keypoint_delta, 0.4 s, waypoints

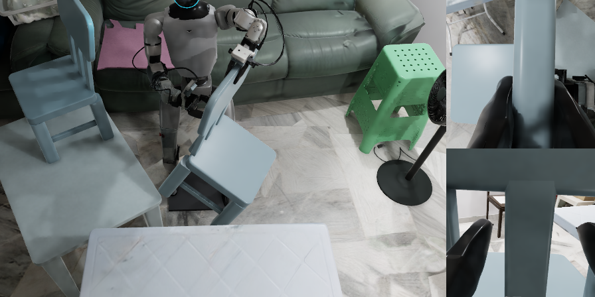R -6 1091 1009, 90 -7 -42, -43 -11 -90, 72. L 57 904 972, -42 78 -45, -87 -22 44, 23. Camera 2011, 3 79 61, 100 -3 0

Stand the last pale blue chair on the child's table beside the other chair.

R564498471501503503497502495 L500500500520505490479495510
